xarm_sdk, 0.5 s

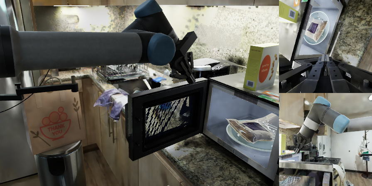R 660 252 336, 58 0 -81, -72 -46 -52, 1. Camera 262 -442 580, 27 89 -36, 96 -29 0
arm.set_servo_cartesian([660.1, 252.5, 335.7, -147.4, -15.6, -67.4])
arm.set_gripper_position(12)

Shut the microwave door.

arm.set_servo_cartesian([564.0, 366.8, 336.2, -177.1, -30.5, -45.8])
arm.set_gripper_position(0)
